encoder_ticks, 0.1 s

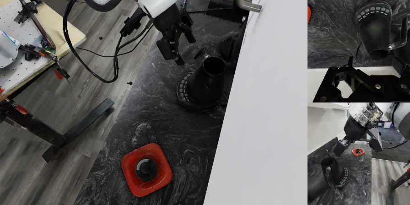R joints 43 25 -15 -111 -20 170 35, 655 379 252, 56 16 -81, -27 96 0, 88. Camera 844 22 714, -30 33 -90, 75 66 -1
2539,2334,1882,789,1820,3987,2443,88

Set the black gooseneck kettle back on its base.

2541,2315,1881,762,1811,3994,2446,88
